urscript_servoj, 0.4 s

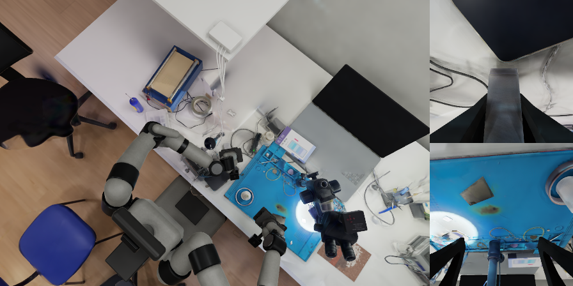R joints -38 110 -50 -137 -72 -37 -23, 319 -318 159, 32 0 -95, 0 100 0, 79. L joints -57 17 -86 -97 -48 45 -83, 430 11 54, 23 30 -93, -80 60 0, 31. Camera 200 -108 1433, 16 14 -98, 67 -74 0
servoj([-0.6607, 1.9118, -0.8654, -2.3994, -1.2616, -0.6409, -0.4022]) # right
rq_move(31) # right
servoj([-0.9944, 0.3001, -1.4999, -1.6952, -0.8374, 0.7822, -1.4521]) # left
rq_move(166) # left

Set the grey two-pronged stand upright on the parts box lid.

rq_move(29) # right
servoj([-1.2177, 0.2960, -1.5658, -1.9003, -0.6966, 0.9479, -1.5436]) # left
rq_move(184) # left
